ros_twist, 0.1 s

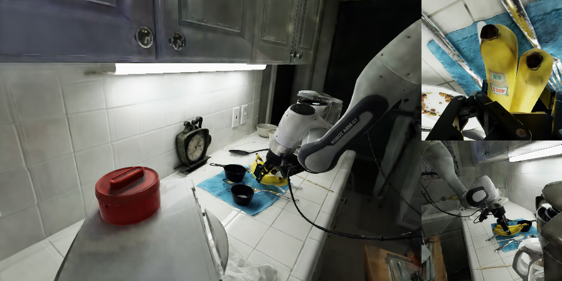R 516 -283 44, 29 -31 -91, 58 81 -8, 66. Camera 383 535 488, 40 -85 -34, -90 -43 3

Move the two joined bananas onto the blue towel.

twist: {linear: {x: 0.001, y: 0.004, z: -0.040}, angular: {x: 0.00, y: 0.00, z: 0.00}}
gripper: {position: 0.066}
